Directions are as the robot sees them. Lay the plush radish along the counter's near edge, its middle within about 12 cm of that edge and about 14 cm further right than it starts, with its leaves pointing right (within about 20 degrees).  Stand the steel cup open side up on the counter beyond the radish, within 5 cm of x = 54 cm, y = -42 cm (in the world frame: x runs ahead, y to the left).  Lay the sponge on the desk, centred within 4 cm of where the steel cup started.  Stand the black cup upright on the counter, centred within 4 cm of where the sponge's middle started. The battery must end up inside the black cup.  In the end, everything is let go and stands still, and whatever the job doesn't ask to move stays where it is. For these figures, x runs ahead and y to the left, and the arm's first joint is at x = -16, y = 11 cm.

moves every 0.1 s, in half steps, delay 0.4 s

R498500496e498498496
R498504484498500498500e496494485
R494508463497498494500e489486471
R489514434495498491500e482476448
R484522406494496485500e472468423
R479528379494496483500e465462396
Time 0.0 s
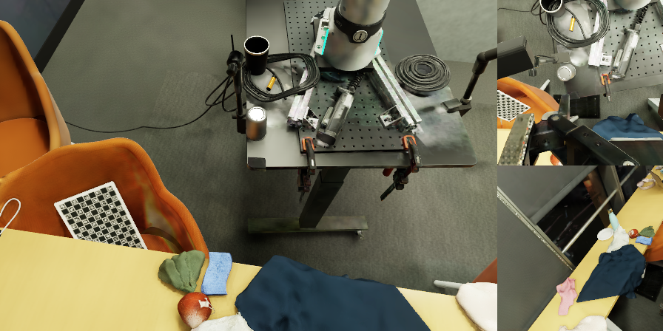C563 R535565368493597525598511482088e575509463

R473536356492496479500e458460371
R466546335492496479500e452462350
R455560320490498481500e448470329
R446576309490498483500e448482313
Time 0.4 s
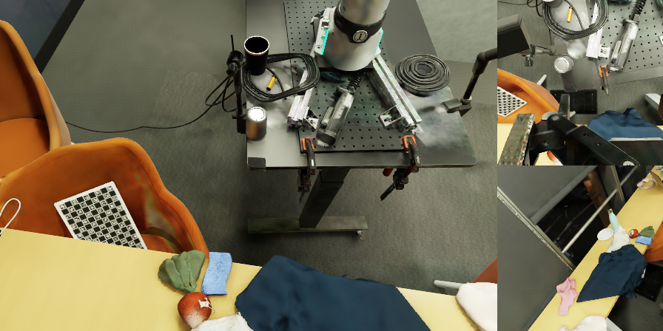C563 R533567361495597523598509483088e573507458

R435594302490500485500e447496301
R426612297491502489500e449514289
R414630295491502493500e451534281
R403648300490502497500e454556280
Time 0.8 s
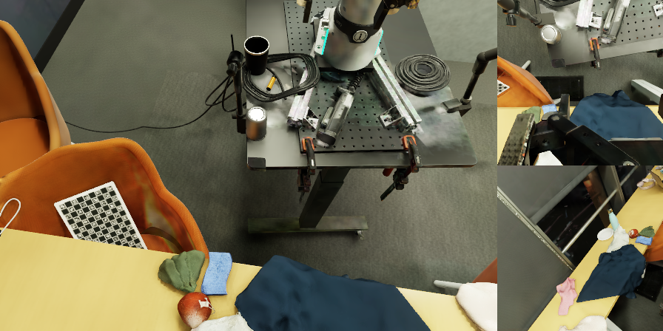C563 R529576340503598517599500484088e568503440

R392666309490502503500e460578280
R383678320491502509500e467598287
R414626368493500509500e481580345
R413632376495498513500e484594353
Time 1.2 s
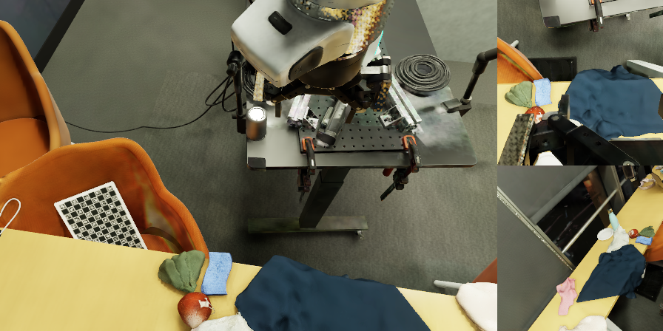C563 R519593314508599511598494483088e561504414

R409642379492496517500e489610358
R395664378491494523500e492632354
R386688385493492529500e494654354
R387698395495488532500e497672361
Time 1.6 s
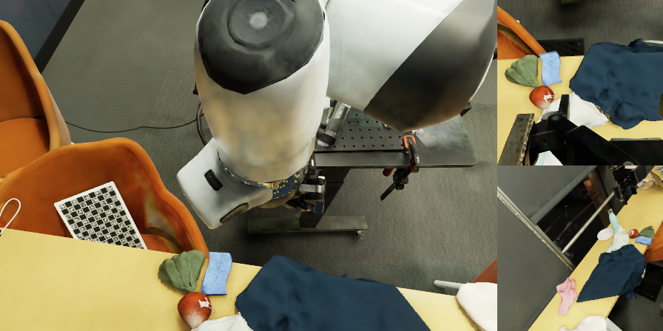C563 R506616294506599508598495481088e556513389

R394696406494484534500e501680377
R400684417496482534500e505682398
R412668426496480534500e507676418
R423650435496478534500e507668436
